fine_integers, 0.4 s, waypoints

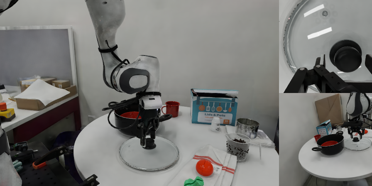R 508 -34 54, 0 -1 -100, 98 18 0, 71. Camera 13 -484 440, 68 69 -26, 71 -70 0
50768,-3434,5434,20034,24140,-60,7125

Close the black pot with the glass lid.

51082,-3386,4928,20009,24271,31,7246
